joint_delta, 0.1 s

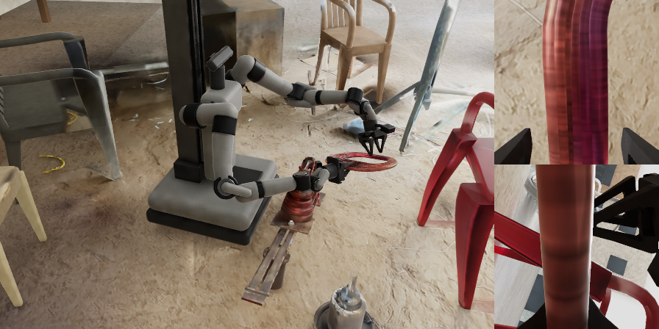R joints -14 33 -27 -109 -76 -20 -2, 586 7 395, 64 77 -8, -22 28 93, 12. L joints -48 18 -20 -81 -3 73 -56, 670 130 402, 35 -37 -86, -64 -77 7, 53. Torso joints 15. Base. Camera 673 -1472 1372, -27 78 -56, 94 33 0

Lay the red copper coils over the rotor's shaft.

R500500500500501500501488 L499524500474513517489501 B500500500
